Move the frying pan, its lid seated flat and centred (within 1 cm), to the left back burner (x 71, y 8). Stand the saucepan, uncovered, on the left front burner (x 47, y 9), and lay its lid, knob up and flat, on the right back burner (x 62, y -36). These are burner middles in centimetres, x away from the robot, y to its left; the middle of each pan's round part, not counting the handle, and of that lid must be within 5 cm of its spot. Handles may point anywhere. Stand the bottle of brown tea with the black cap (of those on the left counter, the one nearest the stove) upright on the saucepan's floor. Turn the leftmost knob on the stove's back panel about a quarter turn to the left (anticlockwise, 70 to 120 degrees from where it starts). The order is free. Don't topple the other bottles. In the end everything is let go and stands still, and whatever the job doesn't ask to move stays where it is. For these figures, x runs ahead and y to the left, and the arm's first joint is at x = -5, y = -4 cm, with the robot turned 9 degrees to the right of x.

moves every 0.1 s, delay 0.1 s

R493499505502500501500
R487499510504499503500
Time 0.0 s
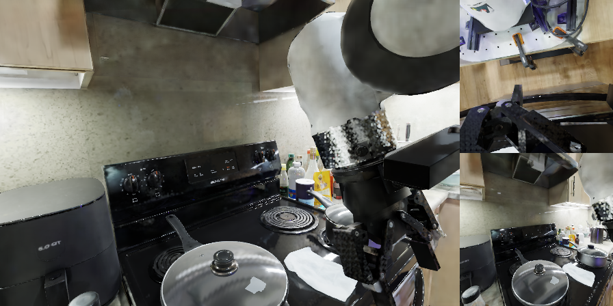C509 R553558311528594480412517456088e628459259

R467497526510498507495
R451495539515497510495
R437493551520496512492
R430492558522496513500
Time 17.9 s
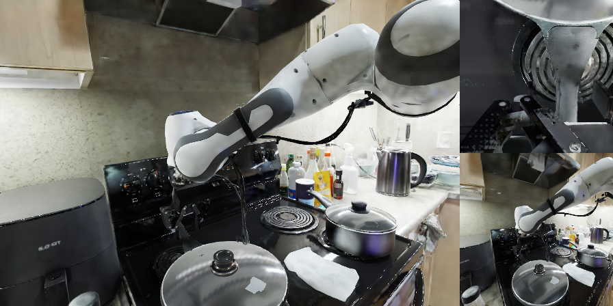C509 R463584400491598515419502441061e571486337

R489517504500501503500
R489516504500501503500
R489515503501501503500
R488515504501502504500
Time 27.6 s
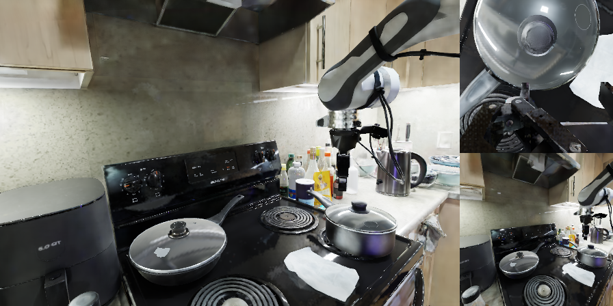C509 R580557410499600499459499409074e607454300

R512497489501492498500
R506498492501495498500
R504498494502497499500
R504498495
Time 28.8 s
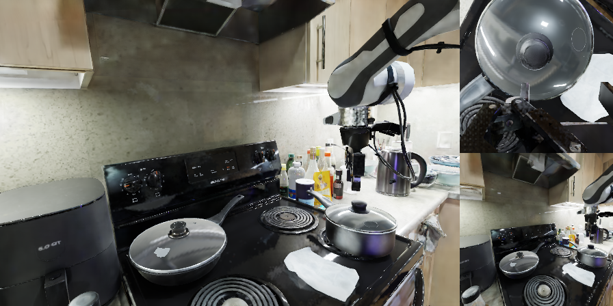C509 R584556406499600500469500405074e608454294

R500501503
R500501502
R500501502
R500501502
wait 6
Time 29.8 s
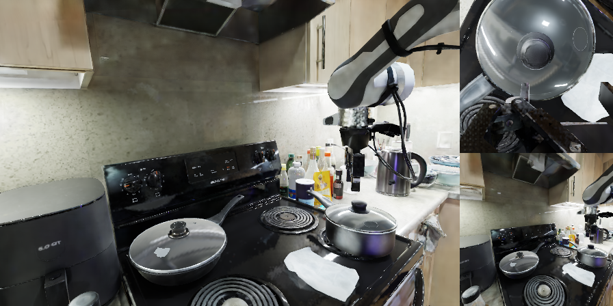C509 R584556406499600500469500405074e608454294

hold
R500499502
R500498502
R500498501
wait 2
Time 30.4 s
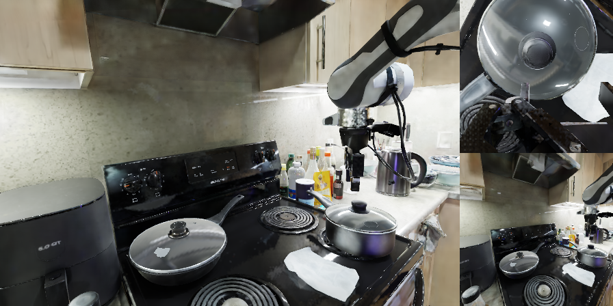C509 R584556407499600501469500405074e608454295

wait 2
R508511503
R515521507
R515520507
R517524509
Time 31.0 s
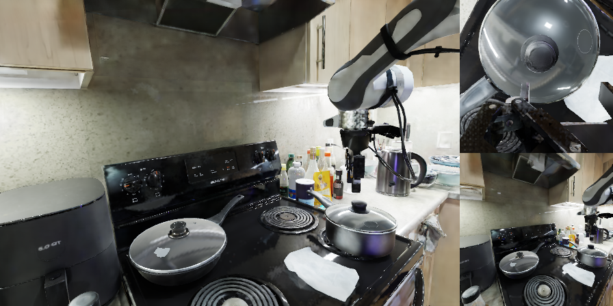C509 R586559408500600500468500405074e608454296

R517524508
R516523507
R513518504
R509516502
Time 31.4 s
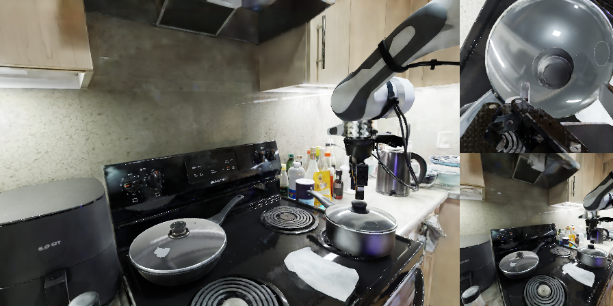C509 R590565411500600499468499405074e608455301

R506515500
R504514498
R504514498
R505513497
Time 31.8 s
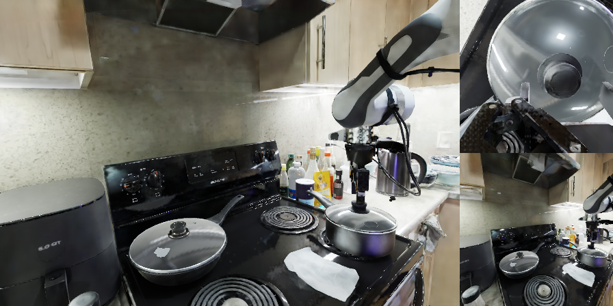C509 R591569412500600499468499405074e609455304

R505513498
R505512498
R505511497
R504508497501499500460
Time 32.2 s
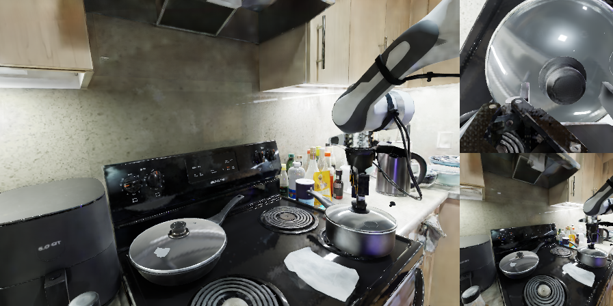C509 R592572412500600499468499405074e609456306

R504505497501499500460
R504503497501499500460
R504502497501499500460
R504502497501499500460
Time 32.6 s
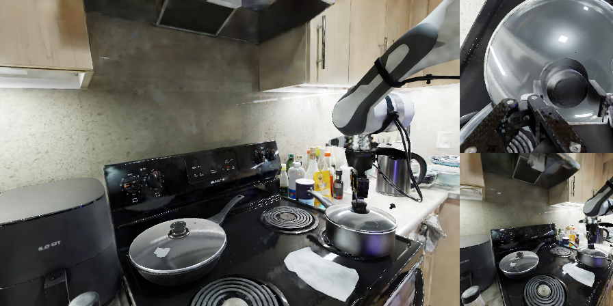C509 R592573412500600499468499405042e609456306

R504502497501499500460
R504502497501499500460
R504502497501499500460
R504502497
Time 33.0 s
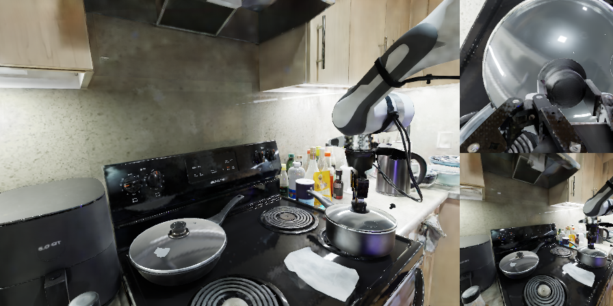C509 R592573412500600499468499405042e609456306

R504502497
R503502497
R503502497
R503502497
R503502497
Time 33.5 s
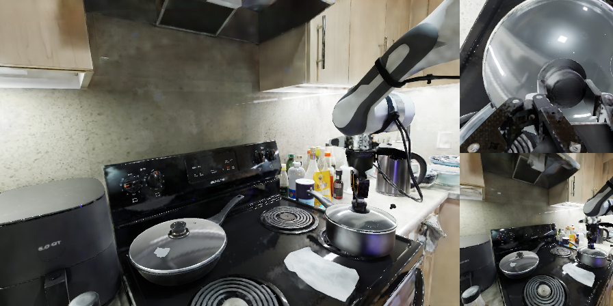C509 R592573412500600499469499405042e609456306

R502502497
R502502497
R502502497
R502502497
R502502497
R502502497
R502484497
R501467498
R493457505500501500490
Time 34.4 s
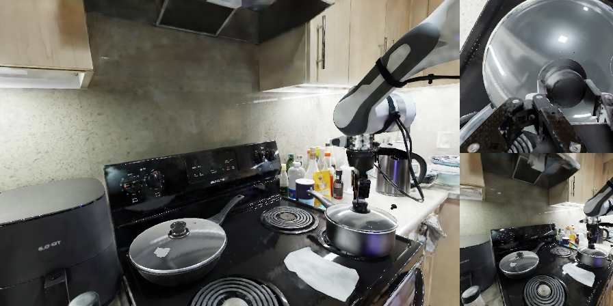C509 R593573412500600500469500405042e609456305

R484449511500502500490
R472456520500503500490
R462468526499504500490
R456480530498506500490
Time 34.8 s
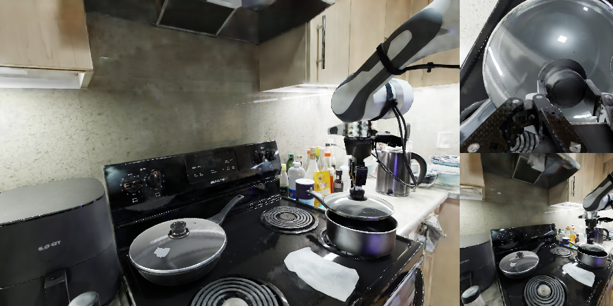C509 R591563416500600502469502405042e609455304

R463489525497505500490
R464493528497506500490
R463494531497506499490
R459492535497507499490
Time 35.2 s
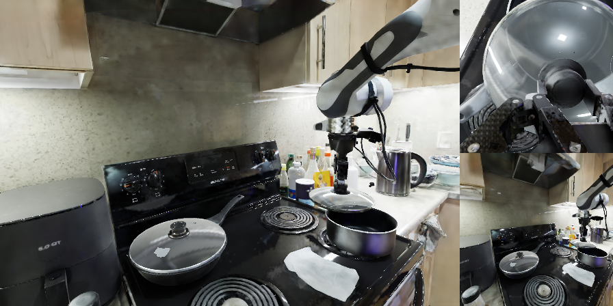C509 R581561422499600502467502406042e607457310

R464491528497506499490
R462491529497506500490
R462491530497506500490
R458490534497506500490
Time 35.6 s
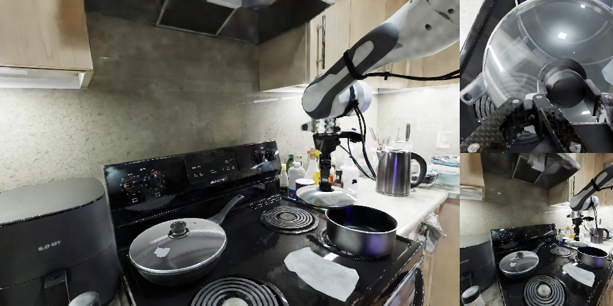C509 R573562430499600502464502407042e605460319

R464490528497506499490
R462491529497506499490
R461492530498506499490
R457491533498507500490
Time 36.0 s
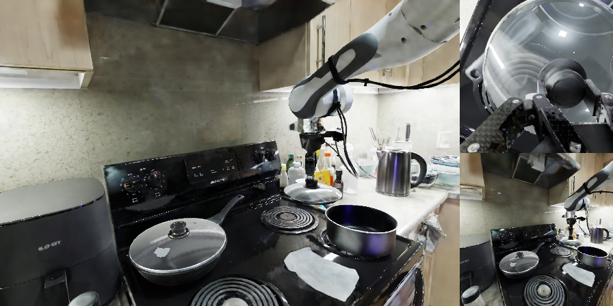C509 R564561438500600502461501408042e602465327

R463491526498506500490
R462492528497506500490
R461492529497506499490
R460492530497506499490
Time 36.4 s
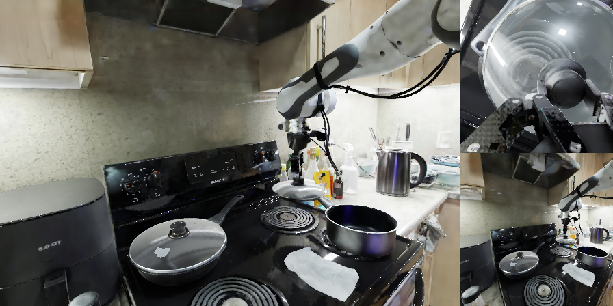C509 R555561446499600502459502409042e599471335

R460495530498505499490
R461498529498505500490
R470511522498504500490
R479523514498504500490
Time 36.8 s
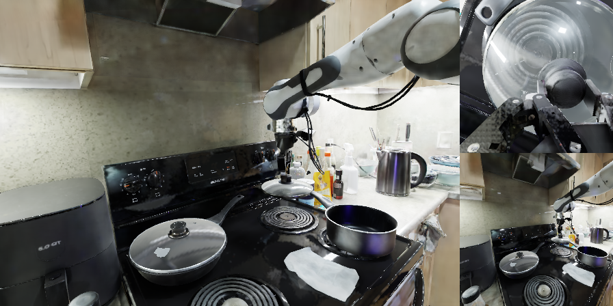C509 R545562455499600502457502410042e594481344

R487534507497504499490
R490539504498504499490
R490527503499504500490
R491527502500504500490
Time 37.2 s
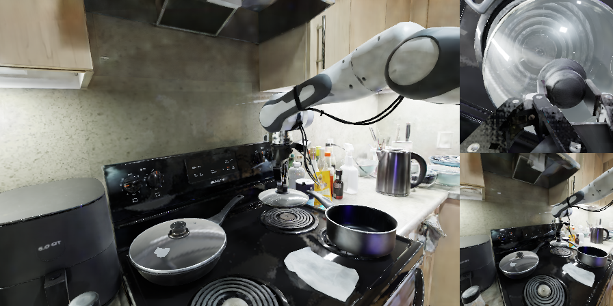C509 R544573457500600499457500410042e592486349

R492528501500504500490
R493526499501504500490
R502523500500504500490
R508517500500503499490
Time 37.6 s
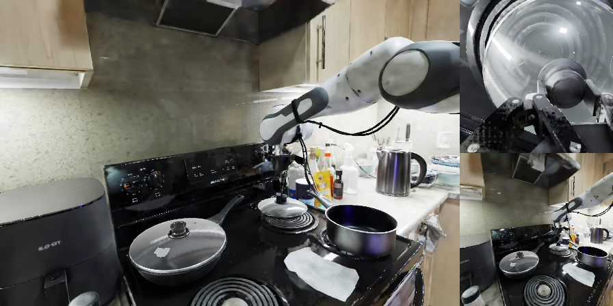C509 R543584458499600500457499410042e592490351

R510508501500503499490
R511503501
R510499501
R509498500
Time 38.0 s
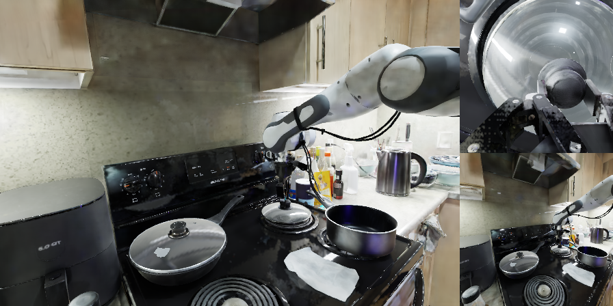C509 R548589459501600500455500411042e592491352

R507498499
R504497498
R500499497
R497500497
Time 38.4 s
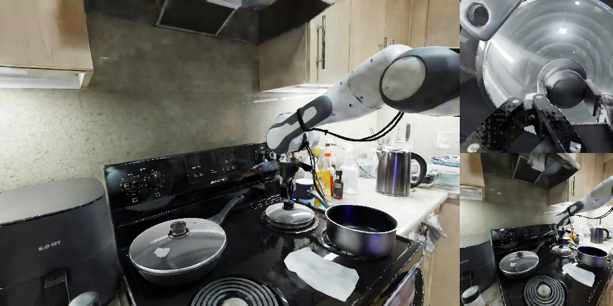C509 R551590460501600500455500411042e594491353

R496502496
R495503497
R495503497500501501518
R496502497500501501518
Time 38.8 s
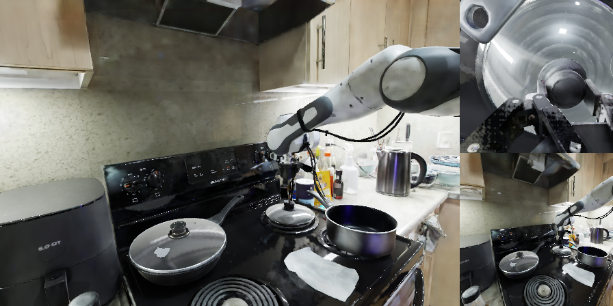C509 R551591460501600500455500411042e594491353

R496502497499501501518
R496502496499501500512
R496502495
R496502495
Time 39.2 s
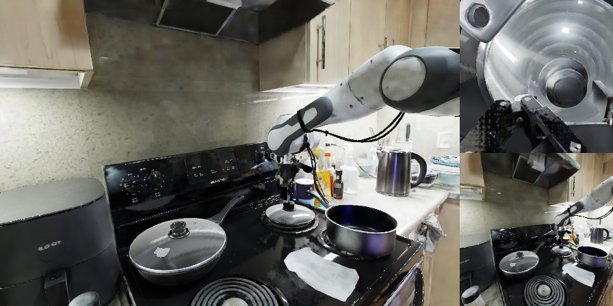C509 R551591460500600501455501411060e594491353

R496502495
R496501496
R496500497
R496499498
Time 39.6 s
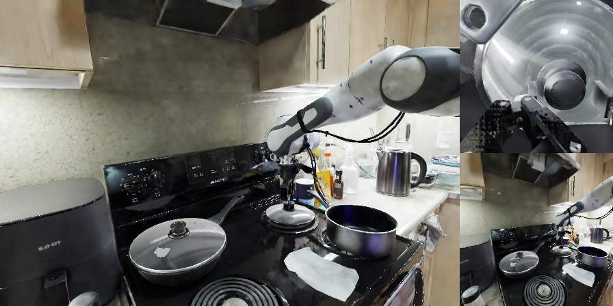C509 R551591460500600500455500411060e594491353

R497499498
R498499499
hold
hold
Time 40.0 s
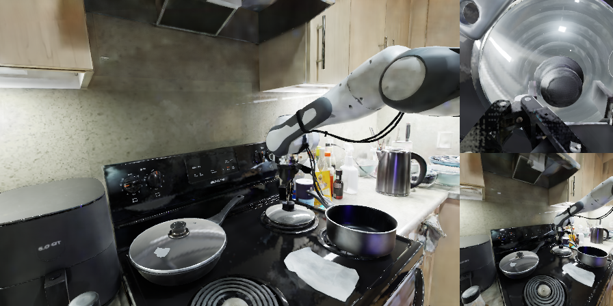C509 R550591459500600500454500411060e593491352

hold
hold
R501493499
R501487499
R501468500
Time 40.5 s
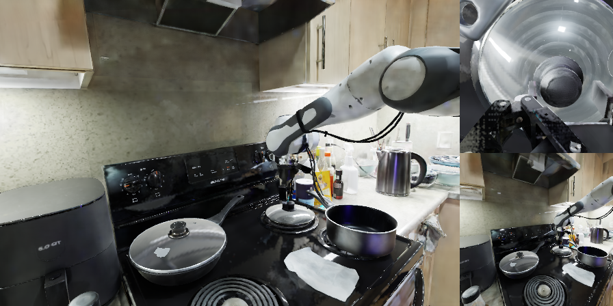C509 R550591459500600500454500411060e593491352

R500451500
R503437498
R506431496
R524445486498500502500
